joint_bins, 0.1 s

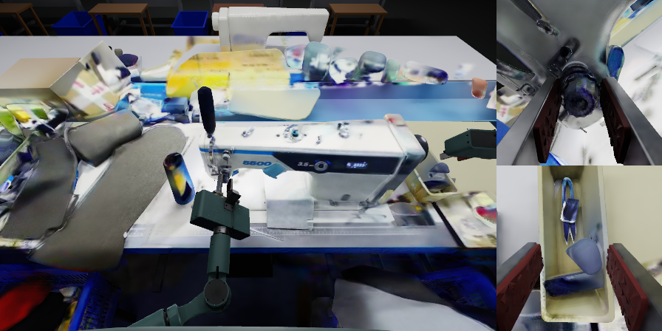R joints 151 -45 50 86 50 -86 -152, 612 -574 162, 46 -3 -89, -8 -100 -1, 38. L joints -84 -107 151 -79 110 62 -51, 548 67 123, 100 1 0, 1 -75 -66, 23. Base. Camera 161 2 656, 64 0 -77, 1 -100 0

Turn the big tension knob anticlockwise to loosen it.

128 128 128 128 128 128 128 112 128 128 128 128 128 128 99 27 128 128 128
